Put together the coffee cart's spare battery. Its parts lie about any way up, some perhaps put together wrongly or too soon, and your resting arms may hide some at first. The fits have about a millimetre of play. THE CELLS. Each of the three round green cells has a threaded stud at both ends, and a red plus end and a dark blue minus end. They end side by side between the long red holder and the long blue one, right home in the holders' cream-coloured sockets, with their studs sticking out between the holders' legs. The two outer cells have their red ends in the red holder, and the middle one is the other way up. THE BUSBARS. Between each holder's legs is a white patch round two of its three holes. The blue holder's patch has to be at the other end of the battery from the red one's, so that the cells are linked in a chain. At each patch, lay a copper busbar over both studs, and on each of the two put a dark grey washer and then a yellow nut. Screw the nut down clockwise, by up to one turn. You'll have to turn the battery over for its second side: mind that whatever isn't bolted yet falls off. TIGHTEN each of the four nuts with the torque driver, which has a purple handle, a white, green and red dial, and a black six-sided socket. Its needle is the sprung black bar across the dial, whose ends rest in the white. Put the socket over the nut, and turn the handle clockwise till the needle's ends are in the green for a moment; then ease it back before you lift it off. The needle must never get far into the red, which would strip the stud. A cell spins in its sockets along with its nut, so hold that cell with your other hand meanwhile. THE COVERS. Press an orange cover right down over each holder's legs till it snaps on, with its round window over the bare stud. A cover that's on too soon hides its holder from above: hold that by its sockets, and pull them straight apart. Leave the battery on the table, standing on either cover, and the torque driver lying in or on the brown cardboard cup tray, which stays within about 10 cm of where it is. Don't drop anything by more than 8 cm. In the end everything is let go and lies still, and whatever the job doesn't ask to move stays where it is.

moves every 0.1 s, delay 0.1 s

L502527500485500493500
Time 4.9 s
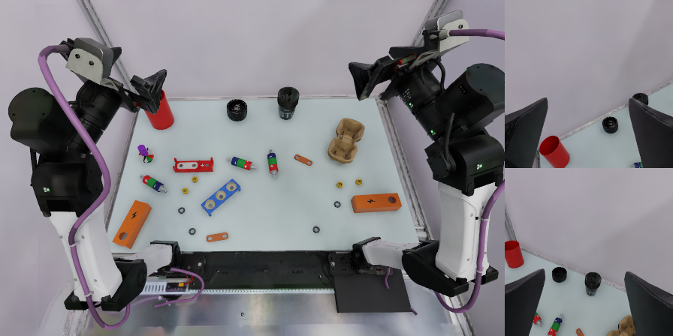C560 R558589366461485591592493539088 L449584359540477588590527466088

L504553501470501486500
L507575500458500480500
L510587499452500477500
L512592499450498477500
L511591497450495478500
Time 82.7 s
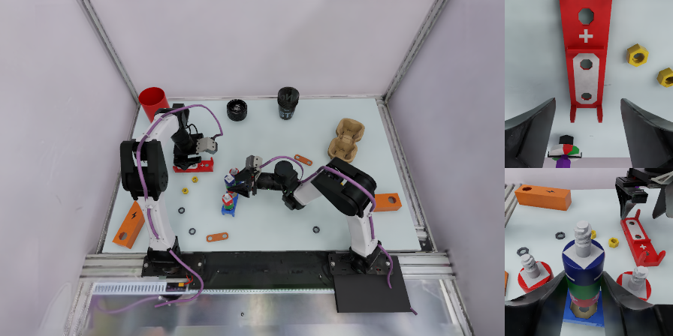C560 R477713360400500509509500600036 L435730393516599501502501400071

R502512500
R502507499
hold
hold
hold
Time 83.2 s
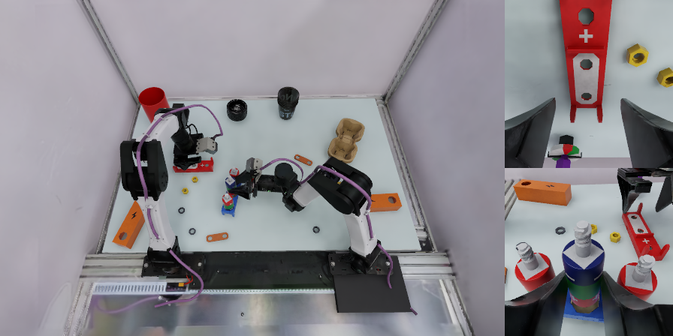C560 R478717360400501509509501600036 L435730393516599501502501400071

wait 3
R500502500499500499490
R500505500
R500507500498500498490
R500509500
R500508500
R500507500
R500505500
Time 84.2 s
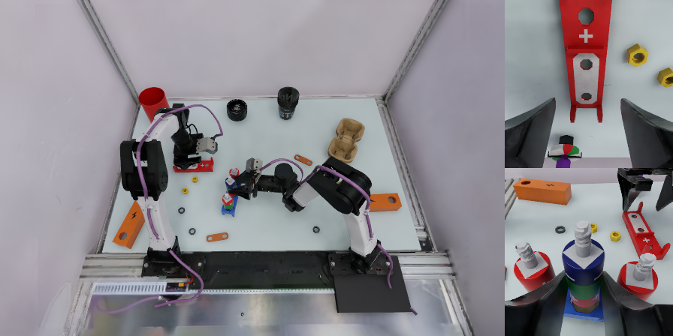C560 R478717360400502509509501600036 L435730393516599501502501400071

R500504500
R500504500
R500504500
R500504500
R500504500
R500504500
R500504500
R500504500
R500503500
hold
R500498500
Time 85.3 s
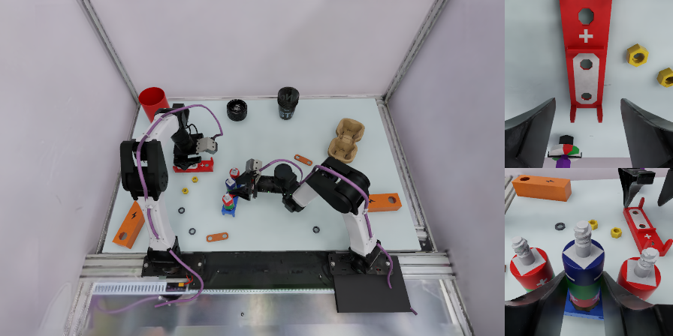C560 R478719360400503509509502600036 L435730393516599501502501400071

R500497500
R499497500
R499497500
R500497500
R500496501
R500496501
R499496500
R499496500
R499497500
R500497501
R500497501
R499499501
R499501501502500502490
R499505501
R499507501
R499508501
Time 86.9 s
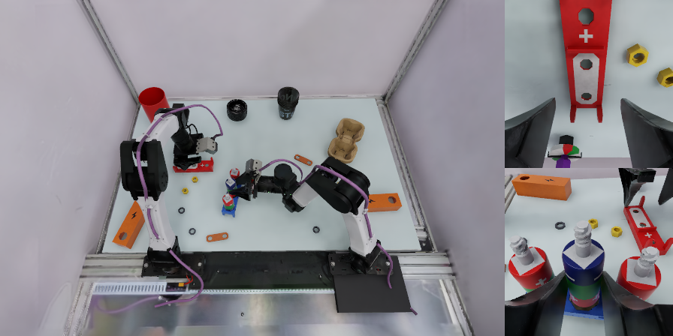C560 R478720360400503509509502600036 L435730393516599501502501400071

R499510501
R499510501501500501490
R499510500
R499510500
R499507501
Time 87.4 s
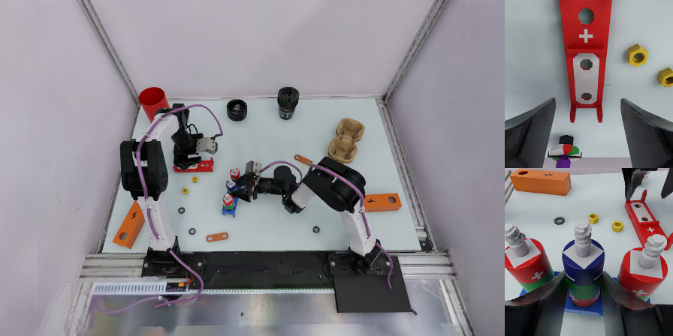C560 R478723360400504509509503600036 L435730393516599501502501400071

R499504501
R499502501
R499502501
R499502501
hold
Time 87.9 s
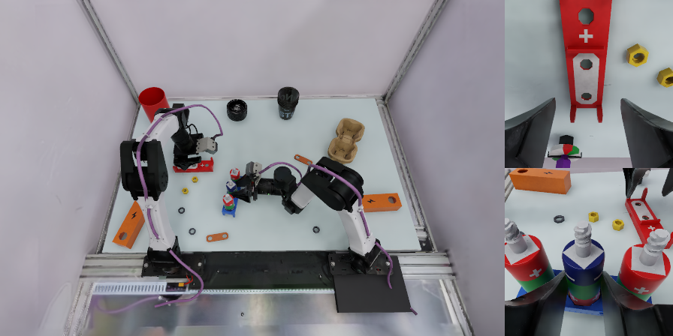C560 R478724360400503509509502600036 L435730393516599501502501400071

hold
hold
hold
hold
hold
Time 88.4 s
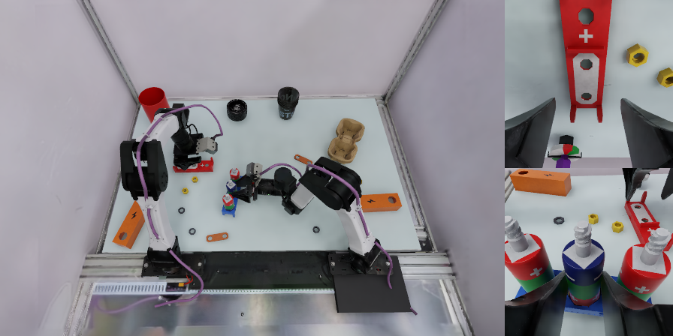C560 R478724360400502509509501600036 L435730393516599501502501400071

R500501501499500499514
R500500500499500498511
R500500500499500499509
hold
hold
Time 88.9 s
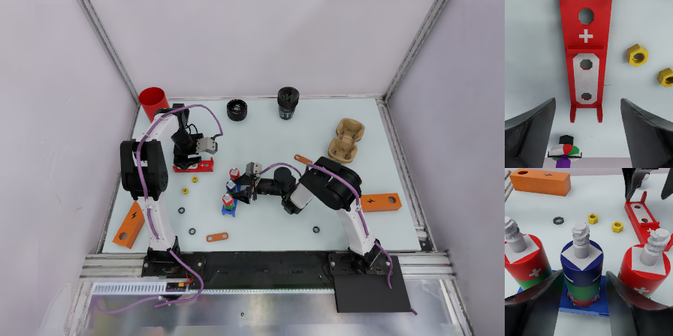C560 R477724360400502509509501600046 L435730393516599501502501400071

hold
R505499498 L500504501500502500500
R509498497500499500500 L499509502501503501500
R513496496 L499509502501503501500
R517495493501498501500 L499508501
R523494494 L499505501
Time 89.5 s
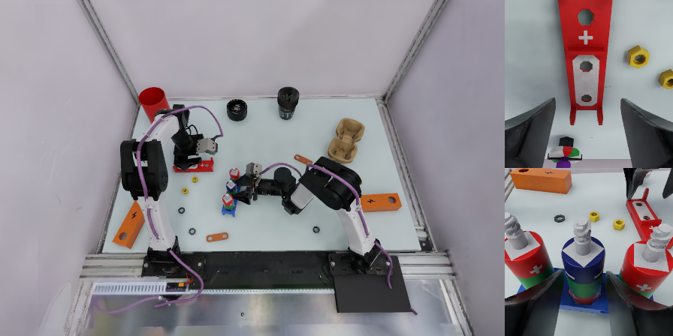C560 R478725359400503508508502600046 L435731393516599502502501400071

R523489496503499502500 L499504502
R521485497504499503500 L499504501
R514483497504499504500 L499503500
R512484497504499503500 L499503500
R512487497503500503500 L499503500
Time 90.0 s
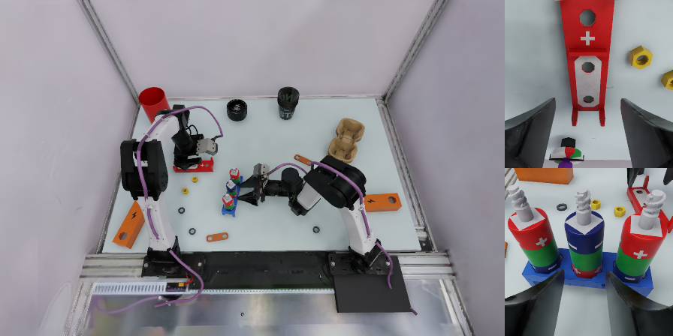C560 R485726359400505508508504600046 L435731394516599502501502400071

R514489498503500502500 L499502500
R515489499503501502500 L499502500
R515489499503501502500 L499502499
R512488499503501502500 L499502499
R509488498503500503500 L500502499
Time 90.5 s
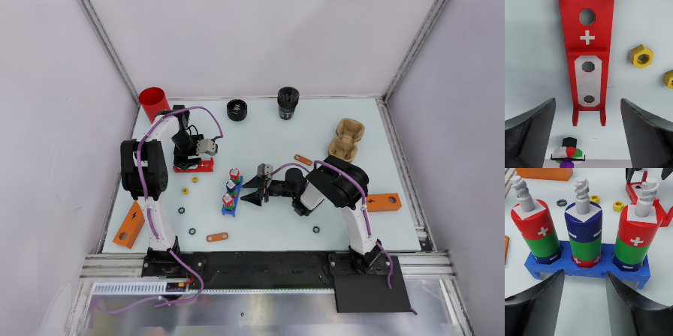C560 R488727359401506509509505599046 L435731394515599502500502400071

R506488499504500503500
R505488498504500503500
R505489498503500502500
R506490498503500502500
R505490499503500502500
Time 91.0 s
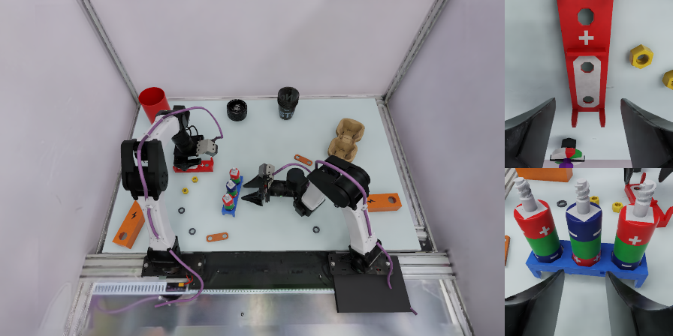C560 R489726358401505509509504600046 L435732394515599502500502400071

R503492500503500502500
R501496500
hold
hold
hold
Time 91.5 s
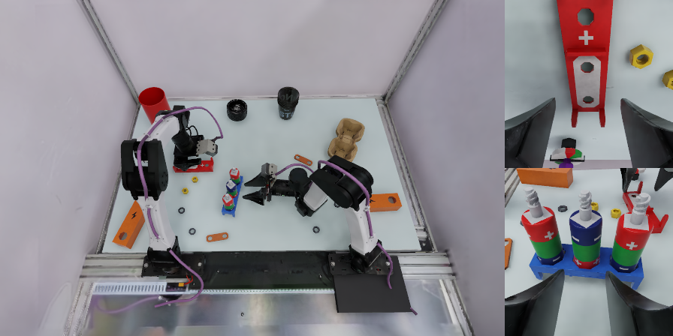C560 R490723358400503509509502600046 L435732394515599502500502400071

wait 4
L500508504501500500500
L500515506503500499500
L501520508503500499500
L501518508503500500500
L501513508
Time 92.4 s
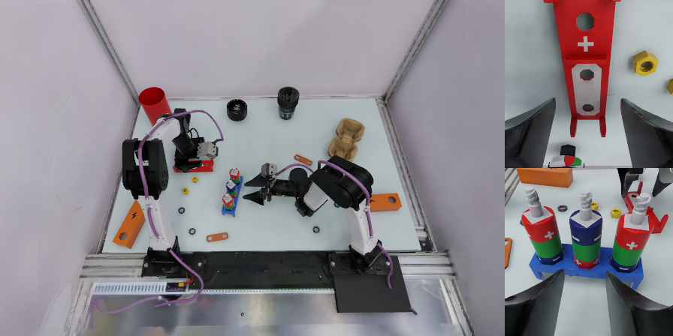C560 R490723358400503509509501600046 L435736394515599502500502400071

L500509505502500500500
L500508501
L500508499499500500500
L500509498
L500509498
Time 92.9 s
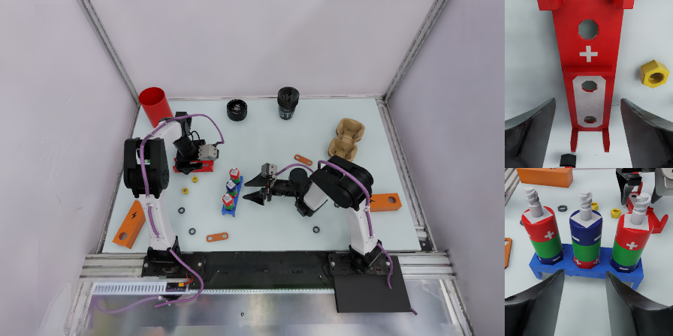C560 R490723358400503509509501600046 L435740394515599503500503400071

L500507498499500500500
L500504499
hold
hold
hold
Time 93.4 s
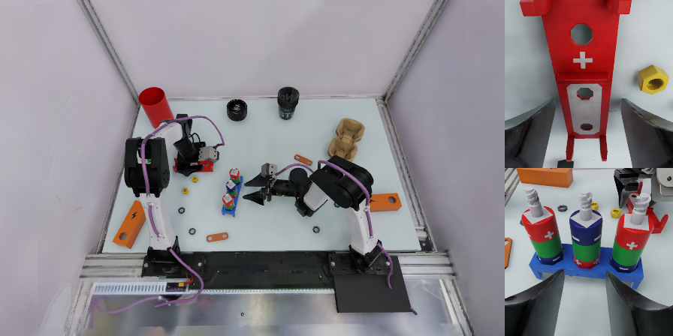C560 R490723358400503509509501600046 L435742393515599502500502400071

hold
L500500501500500500463
L500500501500500500463
L500499501500500500473
L500499501500500500488
L500499501500500500488
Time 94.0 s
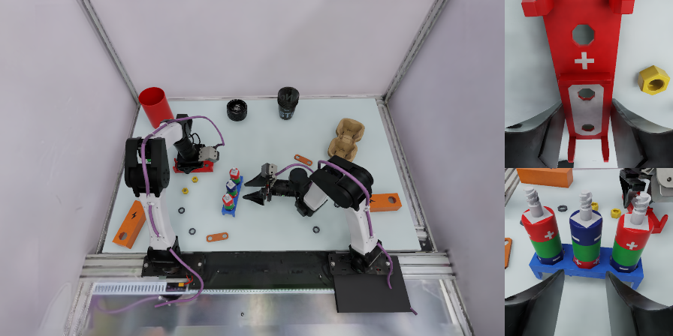C560 R490723358400503509509501600046 L435742393515599501500502400046

L500499501500500500488
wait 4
R513509512492507494500 L500495499
R527517525486515488500 L500490497499500500490
R544512540483523486500 L500485496
R553500552484528487500 L500480496498500500490
R556490557487530489500 L500475497
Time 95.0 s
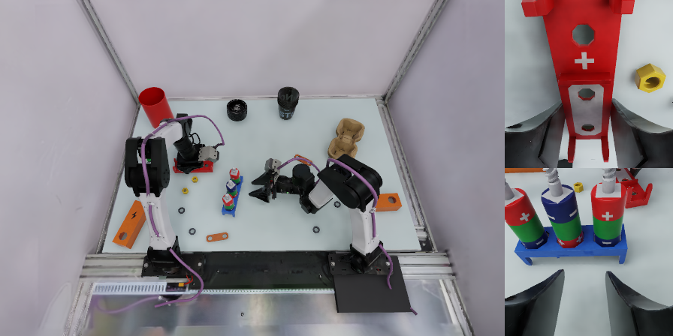C560 R498727365403514520522511597046 L435741393515599500500500400046

R556489556488530489500 L500472498
R549488551490526491500 L499467489497500500490
R542483549493523493500 L499462480494500500490
R530478543498517496500 L499441482495496500490
R521475536501513498500 L500422486498491500490
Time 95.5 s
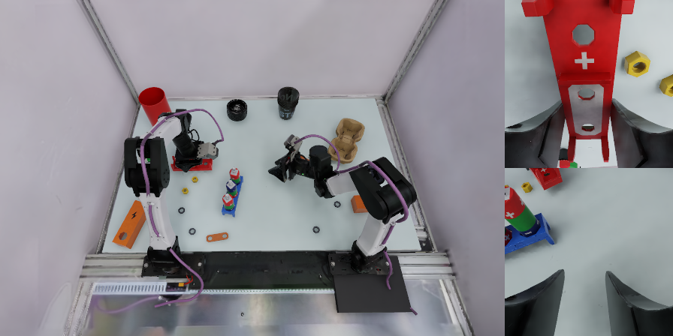C560 R516722383416526547552517584046 L435737392515599496500496400046

R511480523502507500500 L509409484502479501490
R505484515503504500500 L517406476504468501490
R501486510503502501500 L529416460504458500490
R500485510504502501500 L536425452504451500490
R500484510505502501500 L542447442503443499490
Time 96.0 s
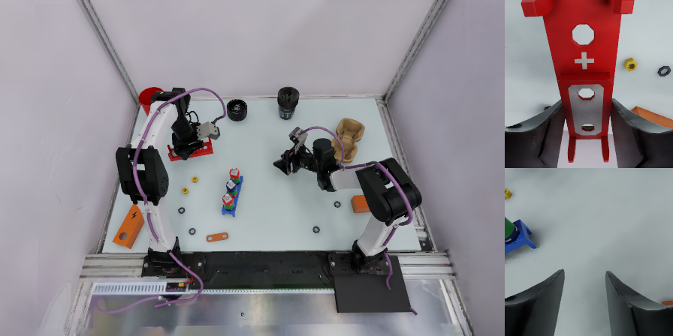C560 R521720389421530553560518578046 L441707388514599503525499403046

R499483511505502501500 L546465438503438498490
R499484510505501501500 L547485430501434497490
R499487507504501501500 L547497430500432497490
R500494503 L547503435502435497490
L548506439503439497490
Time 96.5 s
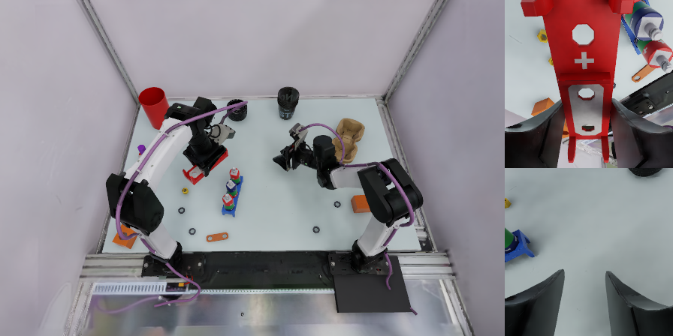C560 R520716392422527556561515578046 L460697362508599509576500435046

L544507449505450497490
L538507460506459496490
L523511476505471497490
L511516485504482499490
L503512495504488499490
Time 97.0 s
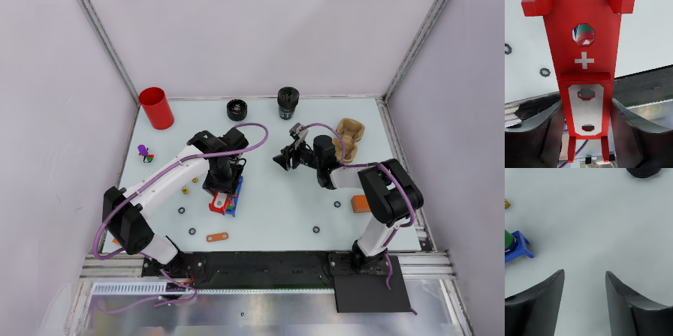C560 R521715392422527556561515578046 L475700343503599511596501471046

L500506501505492499490
L501500505506495498490
L500498505506496498490
L499498504505497498490
L498498503505497498490
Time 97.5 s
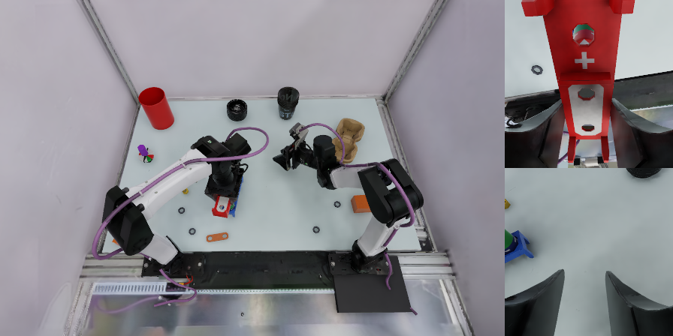C560 R521715392422527556561515578046 L476704341501599511598502479046

L498499502504498499490
L499499502503499499490
L500501502
L501502501
hold
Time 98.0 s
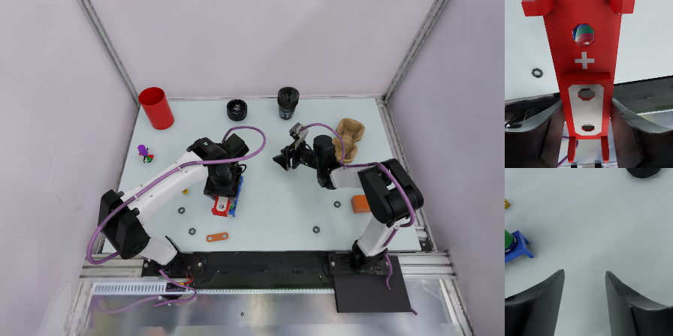C560 R521715392422527556561515578046 L475703341502599515598501481046

hold
hold
L500500502499494500490
L500500504499489500490
L500500505499484500490
L500500507499482501490
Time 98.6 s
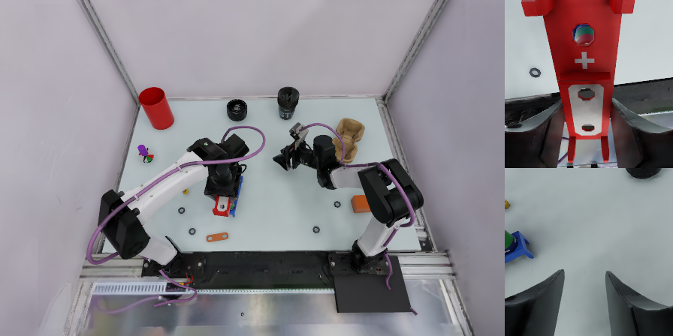C560 R521715392422527556561515578046 L476703342502599516599500486046

L500500508499481501490
L499499510499481501490
R501502499 L499497511500480500490
L499495512500480500490
L499495511500480500490
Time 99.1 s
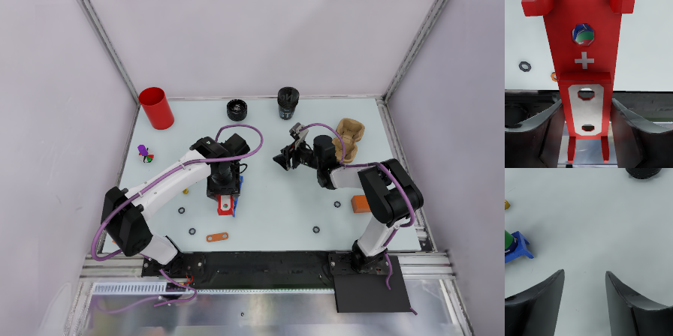C560 R521715392422527556561515578046 L476705343499599515600500505046

L498495511499480501490
L498495510499480501490
L497495510499480501490
L497496510499480501490
L496496510499479501490
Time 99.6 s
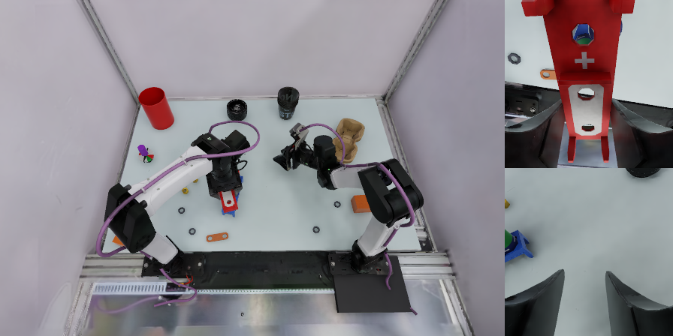C560 R521716392422527556561515578046 L477704346496599515597500526046

L496496510499482501490
L497496509499485501490
L496496507499489501490
L496496505499493502490
L496497505500495501490
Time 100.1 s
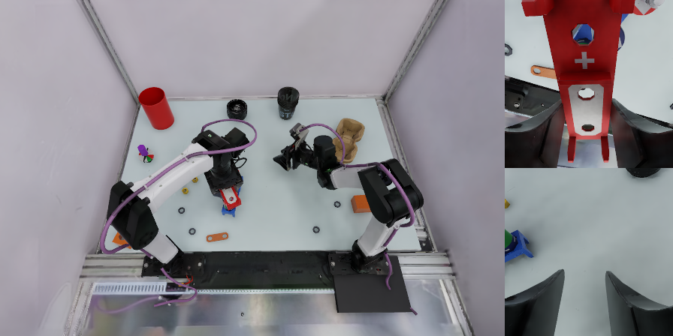C560 R521716392422527556561515578046 L477704348494599514591499541046

L497498506500497501490
L497501505
L497504504
L497506502499498502490
L497507502
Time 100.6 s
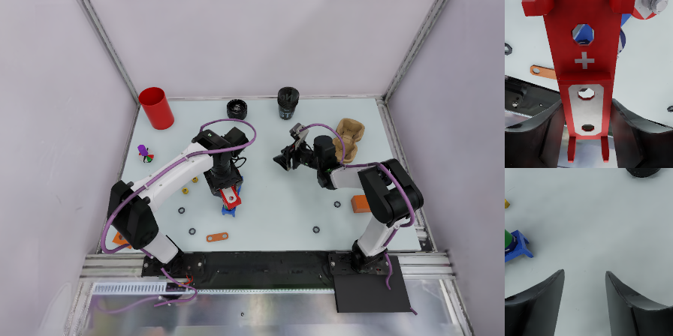C560 R521716392422527556561515578046 L477704348494599514590499543046

L497507502
L497507502
L496506501
L496506501
L496506501
L496506501
L496505500
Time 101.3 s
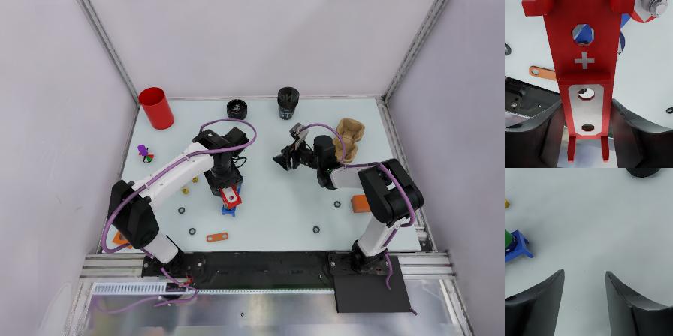C560 R521716392422527556561515578046 L477705349493599514590500544046

L498503500
L499501500
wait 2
L500503501
L501506501501500499490
L501507501
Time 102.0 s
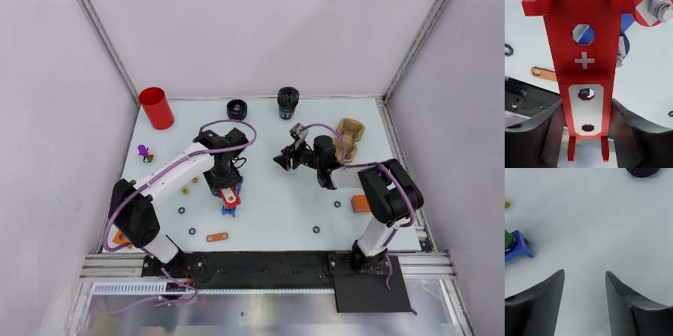C560 R521716392422527556561515578046 L476706349492599513589501545046

L501508500
L501506501
L500508499500501500490
L500508499
L500508500
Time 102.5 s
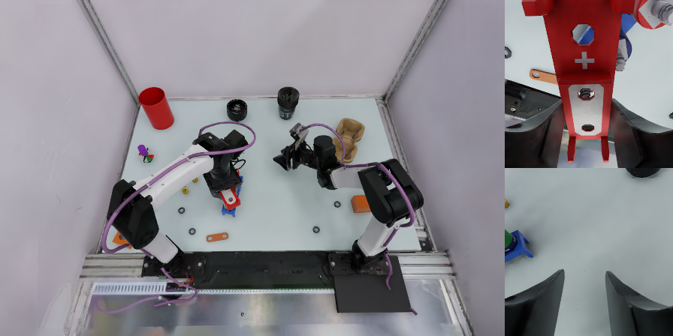C560 R521716392422527556561515578046 L476708349492599514589501545046

L500508500
L500508500
L500508500
L500508500
L500508500
L500508500
L500510500
L500513500498501502490
L500515500497501502490
L500517500496501503490
L500519500496501503490
L501521500495501504490
L500521500495501504490
L500520500495501504490
L500518500496501503490
L500518500496501503490
L500518499496501503490
L500518499496501503490
L500518499496501503490
L500518499496501503490
L499514498496501503490
L498510497496501503490
L498506497496501503490
L498503497496501503490
L498499497497501502490
L498495497
L499491498499501500490
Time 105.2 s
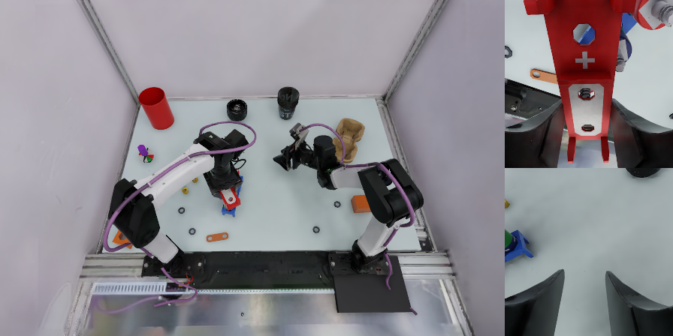C560 R521716392422527556561515578046 L476708349492599513589502545046

L501487500500501499490
L501487500
L502487500
L501490500
L501491499
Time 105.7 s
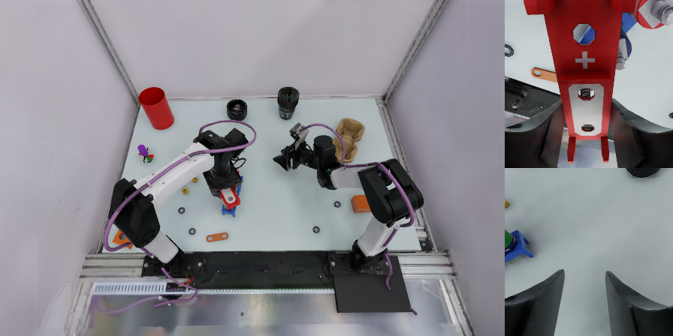C560 R521716392422527556561515578046 L476707349491599513589502545046

L501491500
L501491500
L501492500
L501495499
L500498498
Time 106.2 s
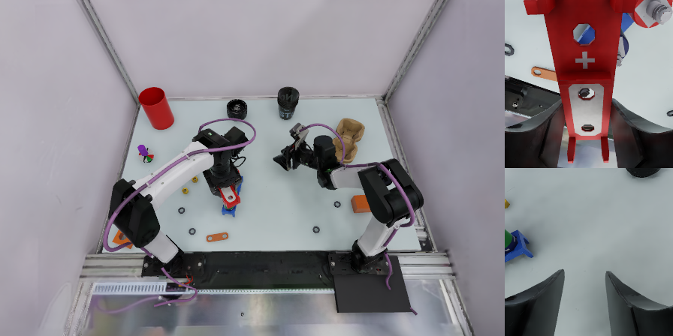C560 R521716392422527556561515578046 L476705349492599513589501545046

L501499498
hold
hold
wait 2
L496482492500500500490
L490464485499500501490
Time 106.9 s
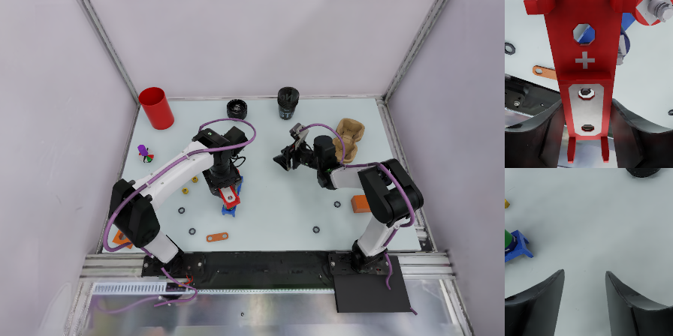C560 R521716392422527556561515578046 L476705348492599513589502545046

L492442486503499498490
L493430487506499495490
L501425493512497489490
L508426497516494485490
L513463487508496491490
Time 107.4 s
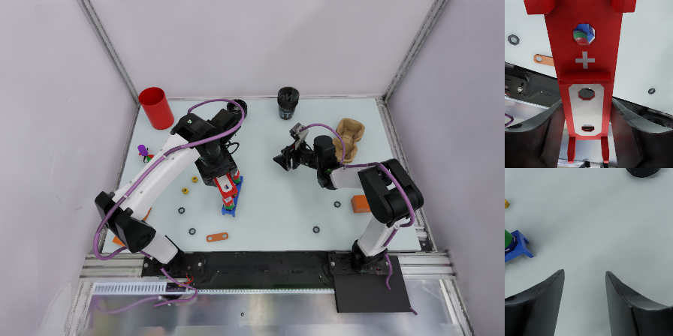C560 R521716392422527556561515578046 L476681348501597524589488545046

L516498477499498498490
L520541478491499506490
L525565487487497511490
L521574491489496510490
L519573493493497508490
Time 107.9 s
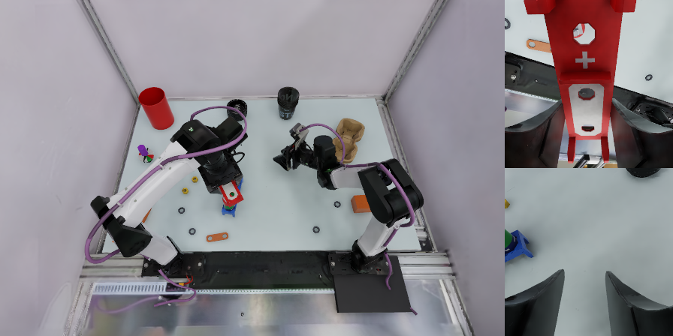C560 R521716392422527556561515578046 L481683340501598520590490543046

L509560489496498505490
L502545488498499504490
L502527494
L502514498
L504506501503497499490
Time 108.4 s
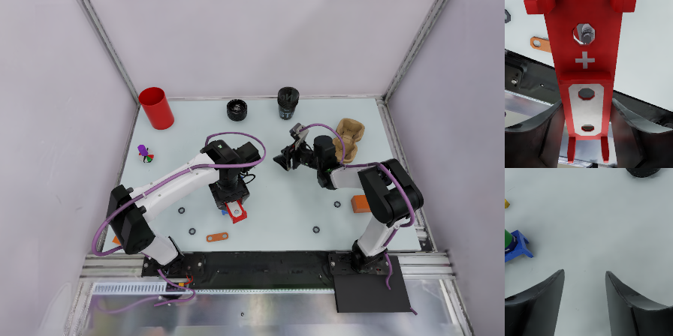C560 R521716392422527556561515578046 L482702335491599511590503543046

L503505500502497499490
L501505499
L501505499
L500505499
L500503500
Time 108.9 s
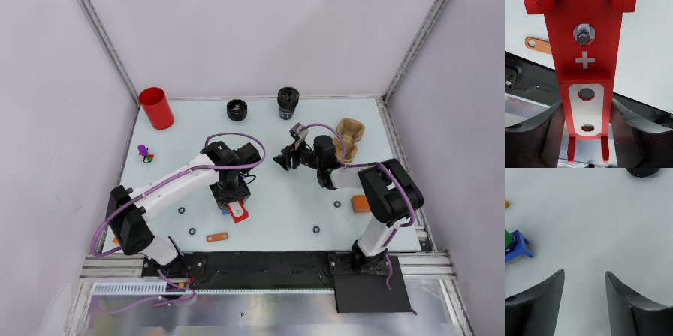C560 R521716392422527556561515578046 L483702336493599513590501544046

L499502501
hold
hold
hold
hold
